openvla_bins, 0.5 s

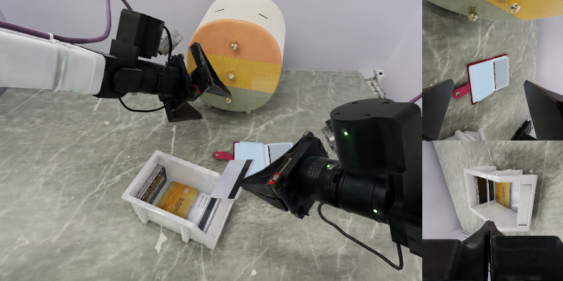R 61 64 419, -54 -10 83, 53 73 43, 1. L -3 -83 575, 69 -2 73, 66 -41 -63, 91. Camera 501, 3 -66 -75

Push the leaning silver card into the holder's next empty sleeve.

169 119 144 129 118 118 0 156 160 119 119 119 124 254
